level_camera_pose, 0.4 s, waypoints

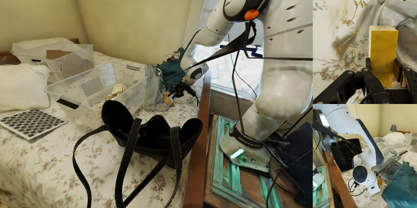R 150 532 770, -59 81 -2, -81 -59 -3, 37. Camera 603, 4 62 78, 100 -6 0
R538633443441581498419441497037

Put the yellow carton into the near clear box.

R543619441442582498419442492000
